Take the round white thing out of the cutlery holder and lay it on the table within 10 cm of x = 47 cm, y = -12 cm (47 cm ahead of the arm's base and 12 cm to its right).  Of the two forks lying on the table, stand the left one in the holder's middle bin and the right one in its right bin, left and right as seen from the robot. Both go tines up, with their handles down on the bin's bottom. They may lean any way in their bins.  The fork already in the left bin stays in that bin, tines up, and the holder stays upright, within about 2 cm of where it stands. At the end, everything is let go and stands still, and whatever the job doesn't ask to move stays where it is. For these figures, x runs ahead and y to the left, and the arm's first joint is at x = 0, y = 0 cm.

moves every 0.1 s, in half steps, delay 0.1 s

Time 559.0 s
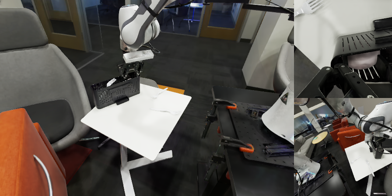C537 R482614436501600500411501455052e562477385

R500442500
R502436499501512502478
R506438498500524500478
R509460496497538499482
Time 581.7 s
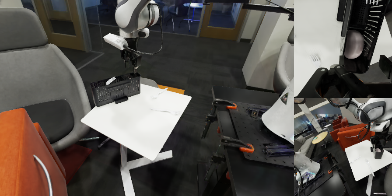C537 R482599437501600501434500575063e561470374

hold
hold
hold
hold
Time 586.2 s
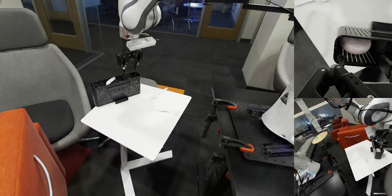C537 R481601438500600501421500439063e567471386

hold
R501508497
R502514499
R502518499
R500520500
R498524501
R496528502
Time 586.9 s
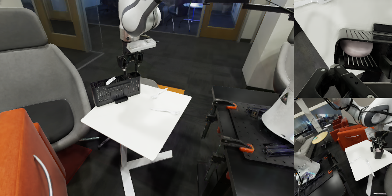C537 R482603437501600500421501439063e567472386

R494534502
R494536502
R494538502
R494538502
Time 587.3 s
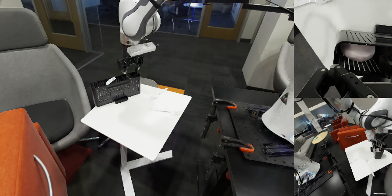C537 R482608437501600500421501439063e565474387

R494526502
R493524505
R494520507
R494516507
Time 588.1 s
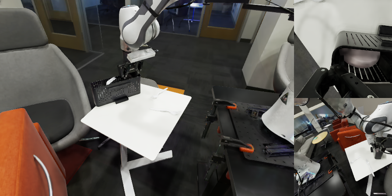C537 R482615437501600500421501439063e563479388

R495510504
R495508504
R496508502
R496510502
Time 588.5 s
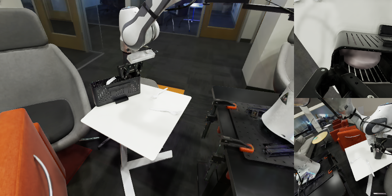C537 R482616438501600500421501439063e563480389

R496510502
R496510502
R496510502
R496510502
R498510501
R500510500
R499510498
R499510498
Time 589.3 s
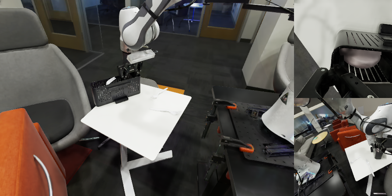C537 R481616438500600501421501438063e563480389

R499510498
R501510497
R501510497
R501510497
R501510497
R501508497500500500490
R501506497500500500490
R501506497498500501492
R500506496498500501494
R500502496498500501494
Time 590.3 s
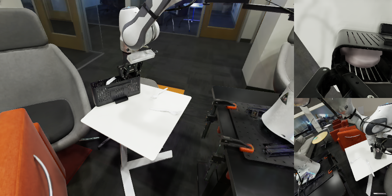C537 R481616438500600501421501438059e563480389

R500500496498500501494
R500496496
R500492496
R500488496
R500484496
R500484496
R500484496
R500484496
R500484496
R500484496
R503484497
R503486497
R505488496
R507492495
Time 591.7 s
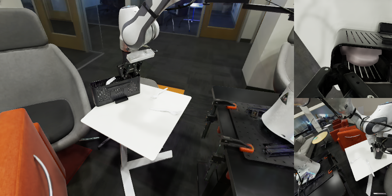C537 R481614439499600501421500438054e563479389

R508498494
R510500494
R508498494
R507498495
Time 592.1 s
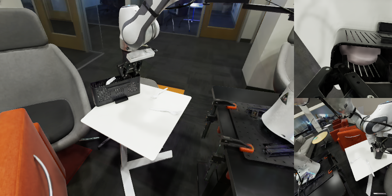C537 R481614438499600501421500438053e563479389

R505496496
R504496498
hold
hold
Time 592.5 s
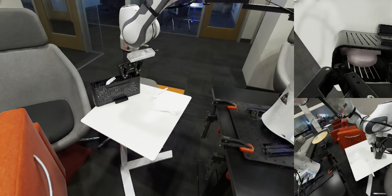C537 R481614438500600500421500438053e564479389

hold
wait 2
R498498501500500500510
R498494501500500500510
R497492499500512500508
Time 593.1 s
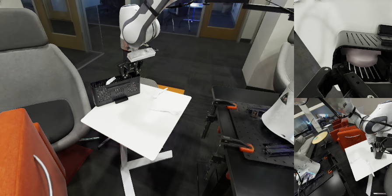C537 R482614438500600500421500438059e564478389

R499492498500522500500
R499494498500532500500
R501496497502538499500
R502498499504540498500
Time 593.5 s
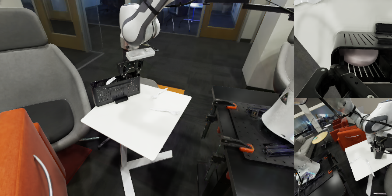C537 R481613437499600499416499445063e564478388

R502498499503542497500
R500504500504532498500
R500510500504520498500
R501516502504512498500
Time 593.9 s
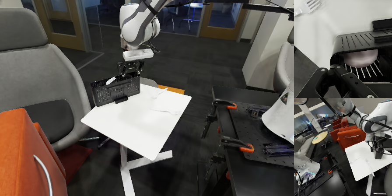C537 R482613437500600499409499459063e563477387

R499518503504508498500
R496520506504508500500
R494520507504506500500
R492522508504506500500
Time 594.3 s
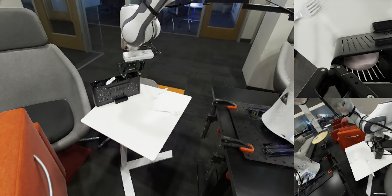C537 R482613436500600498408499461063e563477387

R493524509504506500500
R491524510506506500500
R491524510506506500500
R489522511506504500500
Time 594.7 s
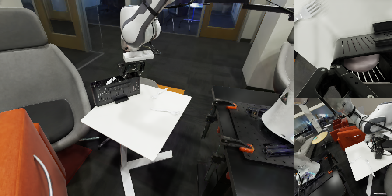C537 R483614436501600498408500462063e563478387

R489520511507504501500
R488518514507504501500
R488518514507504501500
R488516512505504502500
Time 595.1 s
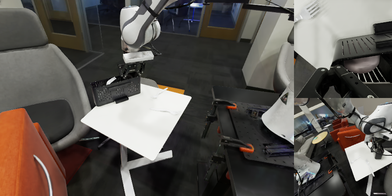C537 R483615436501600498407500462063e563478387

R487512510
R490510508
R492510506
R494510502
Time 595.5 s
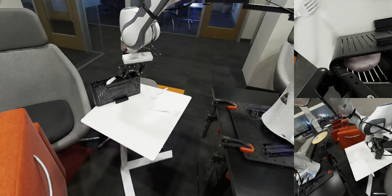C537 R482616437500600500407500463063e562479386

R497510499
R499510498
R500510496
R500510496
R500510496
R500510496
R500510496
R500510496
R500510496
R500508496500500500489
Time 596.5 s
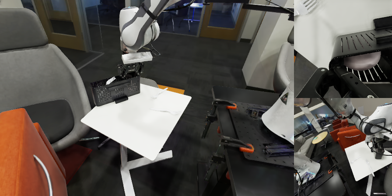C537 R482616438500600501407500464063e562479387

R500506496500500500489
R500506496500500500492
R500506496500500500494
R500502496498500501494
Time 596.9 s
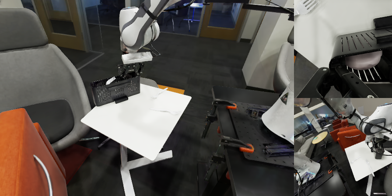C537 R481616438500600501407500464059e562479386

R500500496498500501494
R500496496
R500492496
R500488496
R500484496
R500484496
R500484496
R500484496
R500484496
R500484496
R502484495
R502484495
R502486495
R505488496
R509492496
R510496494
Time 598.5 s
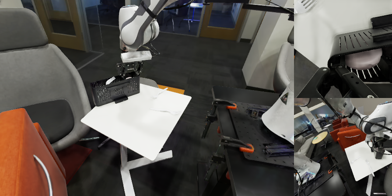C537 R480614438499600501407499464059e562479386

R510500494
R509500496
R507502497
R506502498
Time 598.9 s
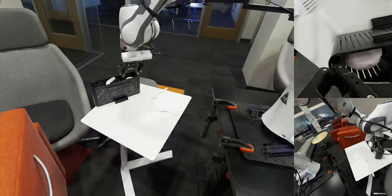C537 R481614437499600500407500464059e562478386

hold
hold
hold
hold
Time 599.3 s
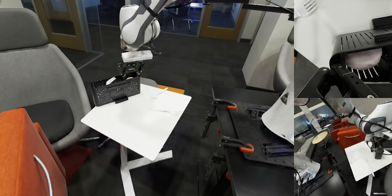C537 R482614437500600500407500464059e563478386

hold
R499484503
R499468503
R501438502
R501416502
R502388499
R502370499
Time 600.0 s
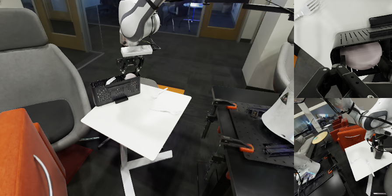C537 R481606437500600500407500464059e565474385

R511372480497500497490
R521382463491500495490
R533428439487500495490
R539470423487500495490
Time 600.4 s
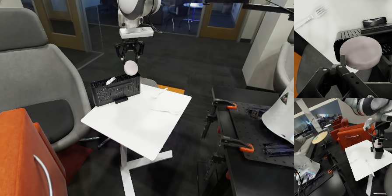C537 R482587435502600497407501463059e570464381

R544504412487500495490
R533516434490500498490
R530528438490502498490
R527534441491502499490
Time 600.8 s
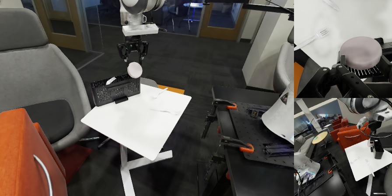C537 R488586422505599490407501462059e574459378

R530540436491502499490
R519532453
R514540455496502502490
R514546455495504504490
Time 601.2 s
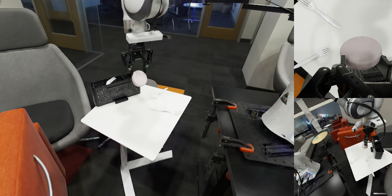C537 R494591412509598484407502462058e574458377

R515556448494504502490
R508548462497504503490
R508552462497502503490
R505558461494502502490
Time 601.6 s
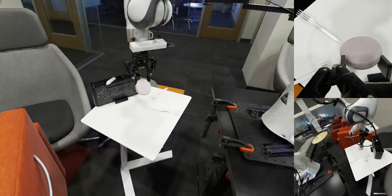C537 R498597403511597479407503462058e574458377

R508568451493502503490
R499560466495504504490
R499566466495504504490
R501570465494504502490
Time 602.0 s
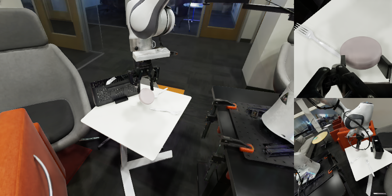C537 R502604395513596475408502462058e573459377

R500566470494504502490
R495576478
R490582491500504504490
R486572502502504506490
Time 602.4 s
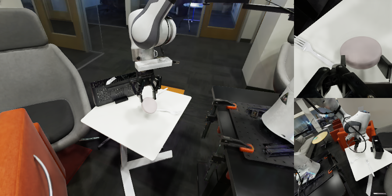C537 R505612388515595471408502462058e570462378

R482560508502504506490
R477542512503504507530
R474528515503504507530
R472520516503504507529
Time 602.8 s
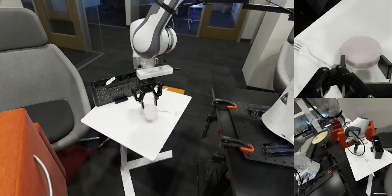C537 R506618387515594470408503462064e568465379

R472516516503504507519
R472516516503504507509
R472516516502504506500
R478516514
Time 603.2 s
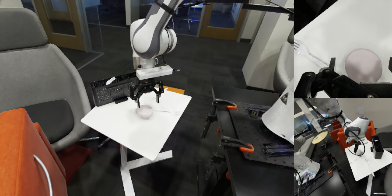C537 R505618388513595471407501463088e568466380

R482516510
R490512506
R494506502
hold
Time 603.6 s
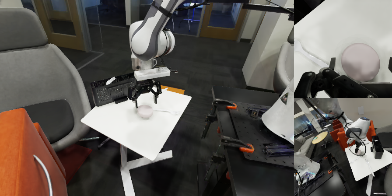C537 R503621389512595471407500464088e566468381

hold
R502466499
R504436498
R506396498
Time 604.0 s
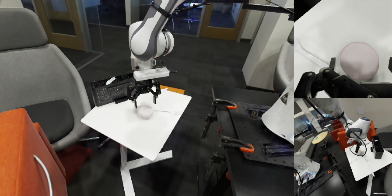C537 R502620390511595471407500464088e567467380

R511364495
R520384492
R528416488
R535456485
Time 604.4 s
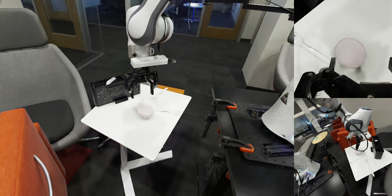C537 R498607391509595472407498463088e571461378

R535480485500502494500
R533490486500502494500
R530488488500502494500
R522486491
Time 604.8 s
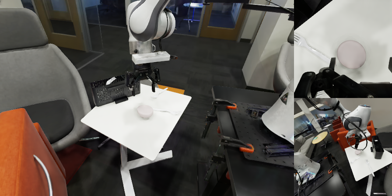C537 R500605390510595471407499463088e573459377

R516484496
R508486499
R504492500
hold
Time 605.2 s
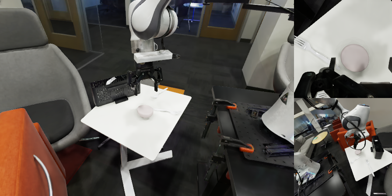C537 R503603389511595471407500464088e574457376

R499504503
R499506503
R497506503
R497506503
R497506503
R497506503
R497506503
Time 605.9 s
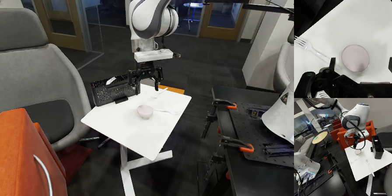C537 R503602389512595471407500463088e575456375

R496506502
R496506502
R496504502
R494502502
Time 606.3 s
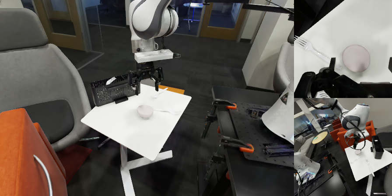C537 R504603389512595471407501463088e575457376

R493500503
R493500503
R494500502
hold
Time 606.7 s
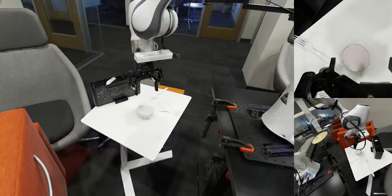C537 R503603389512595471407500463088e574457376

hold
hold
hold
R508500520510512498460
R517500541521522498460
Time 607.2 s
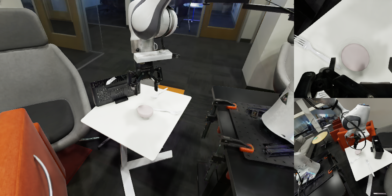C537 R503603389512595472407501464087e574457376

R525502559531532496460
R530502568537536495462
R536500565540536496473
R539496562540536496483
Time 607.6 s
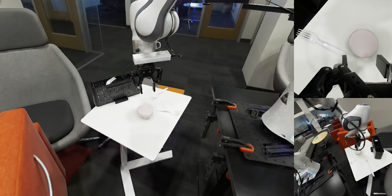C537 R504605398512598482403508479049e574457375

R540494559539538499493
R540496559539538499500
R540498559539538499500
R538502560539538499500
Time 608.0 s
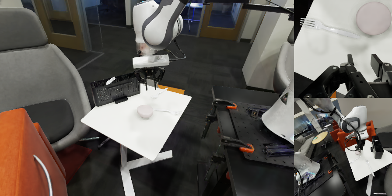C537 R509607409513599499401513500036e572457371

R535508559539538499500
R533516558539538499500
R531526559538536497500
R529532559538536497500
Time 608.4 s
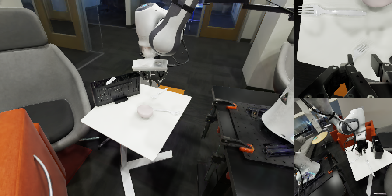C537 R514608418518597515404514522036e569458366

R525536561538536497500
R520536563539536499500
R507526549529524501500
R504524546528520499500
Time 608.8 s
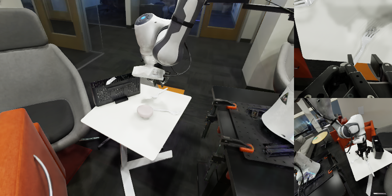C537 R519613425525593527410512543036e562463361

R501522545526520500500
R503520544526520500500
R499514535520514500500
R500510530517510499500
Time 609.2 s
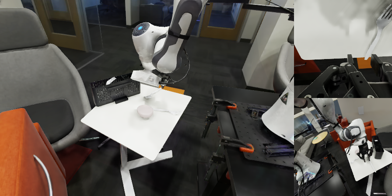C537 R521617430529589534416507554036e557469357

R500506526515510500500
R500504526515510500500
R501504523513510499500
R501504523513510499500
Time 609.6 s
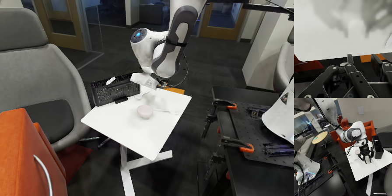C537 R521620433532587538419504559036e554474355

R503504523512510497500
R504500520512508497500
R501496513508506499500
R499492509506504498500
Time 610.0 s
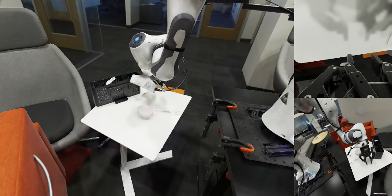C537 R522622436534585541422501562036e552477354

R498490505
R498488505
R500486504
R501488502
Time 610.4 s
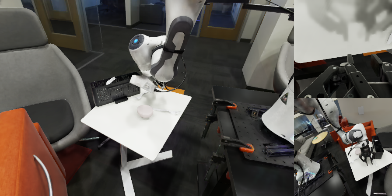C537 R522622437535584542422500563036e551478353

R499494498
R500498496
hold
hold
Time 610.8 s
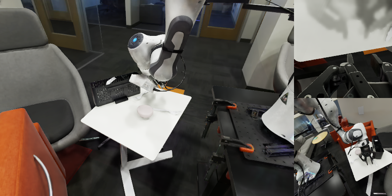C537 R521621437535583543423500564036e551478352

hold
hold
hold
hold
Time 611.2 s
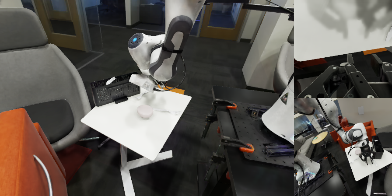C537 R521621437535583542423500563036e551478352

hold
R495500509488500512494
R490498517474498522494
R480498524461498531495
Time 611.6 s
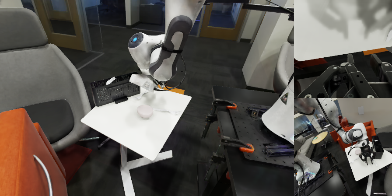C537 R522621437535584541423501563033e552478354

R472494527455498538500
R462486522453500543500
R450482516454500545500
R444486506456498544500
